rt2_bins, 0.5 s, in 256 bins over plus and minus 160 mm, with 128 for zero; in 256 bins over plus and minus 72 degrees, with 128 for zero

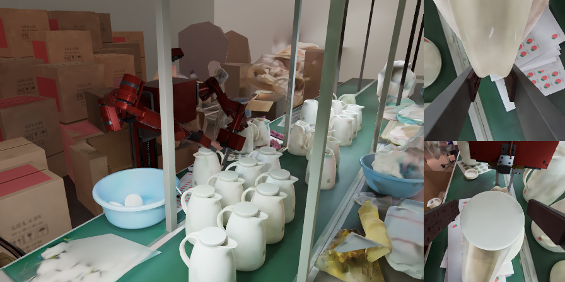R 296 -52 228, 6 79 -61, 100 -8 -1, 90. L 325 45 119, -14 -41 -90, -95 32 0, 24. Camera 1133 -1244 794, -53 78 -34, 83 56 0

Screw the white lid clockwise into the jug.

0 128 127 146 78 128 153 14 128 128 128 128 128 128 255
